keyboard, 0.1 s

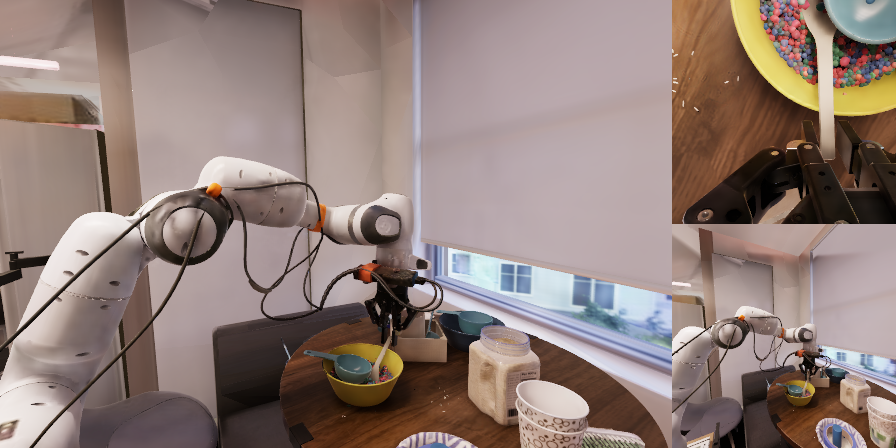R 122 354 756, -8 99 -14, -85 1 53, 21. Camera 437, 0 10 100, 100 2 0

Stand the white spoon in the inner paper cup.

> x21
